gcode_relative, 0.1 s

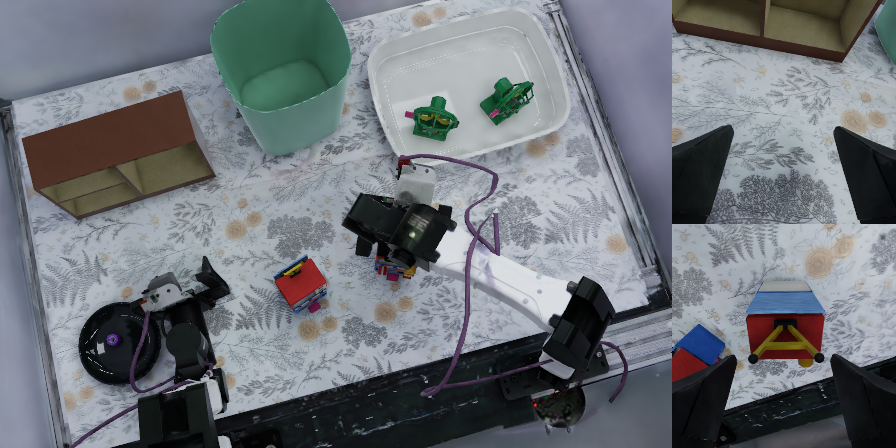R 269 -84 163, 33 -17 -93, -42 -91 1, 91. L 348 300 71, 98 6 -19, 10 -98 18, 92. Camera 57 88 1387, 22 -6 -97, -27 -96 0

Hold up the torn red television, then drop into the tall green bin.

T1 G91 G1 X1.3 Y-0.5 Z-4.1
